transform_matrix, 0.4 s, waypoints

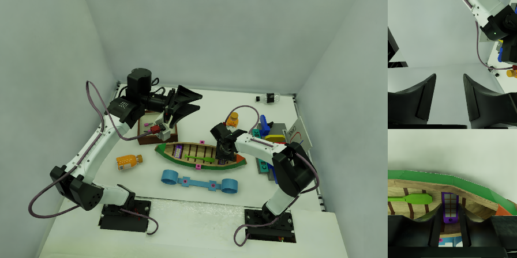R 259 -108 46, 36 -2 -93, -7 -100 0, 28. L 244 33 448, -14 -99 -8, 1 8 -100, 49. Camera -195 21 944, 56 2 -83, 7 -100 2
right matrix: 0.931 -0.071 0.357 0.259 -0.067 -0.997 -0.024 -0.108 0.358 -0.002 -0.934 0.046; gripper: 0.028
left matrix: -0.990 0.006 -0.138 0.244 0.138 0.077 -0.987 0.033 0.005 -0.997 -0.077 0.448; gripper: 0.049

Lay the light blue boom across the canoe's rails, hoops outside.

right matrix: 0.933 -0.071 0.353 0.259 -0.065 -0.997 -0.027 -0.108 0.354 0.002 -0.935 0.044; gripper: 0.043
left matrix: -0.955 -0.294 0.028 0.222 -0.105 0.249 -0.963 0.027 0.276 -0.923 -0.269 0.372; gripper: 0.050
